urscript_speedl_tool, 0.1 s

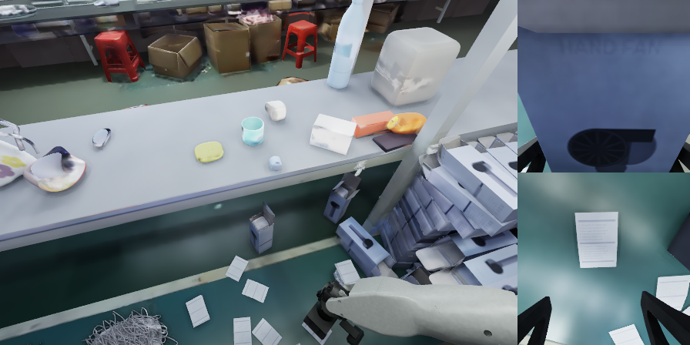R 187 873 177, 0 100 1, -71 0 -71, 75. L 80 908 58, 89 15 42, 43 0 -90, 87. Base. Head 0 49. Camera 992, 0 75 66, 100 0 0

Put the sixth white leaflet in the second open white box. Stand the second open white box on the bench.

speedl(in_tool([0.000, 0.000, 0.000, 0.00, 0.00, 0.00]), a=5) # right
rq_move(40) # right
speedl(in_tool([0.027, -0.015, -0.015, -0.02, 0.02, 0.06]), a=5) # left
rq_move(6) # left
set_base([0.000, 0.000, 0.00])
set_head([0.00, 0.00])
